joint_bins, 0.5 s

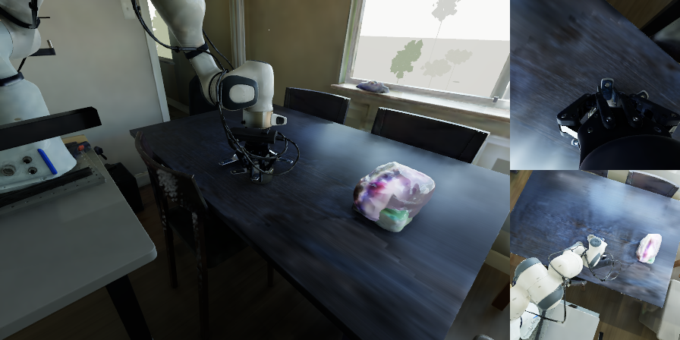R joints -37 45 6 -109 -23 149 -45, 504 -319 46, -11 -9 -99, -55 84 -2, 26. Camera 51 -855 482, 55 66 -50, 77 -64 -1

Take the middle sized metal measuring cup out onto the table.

123 100 134 114 135 115 123 0
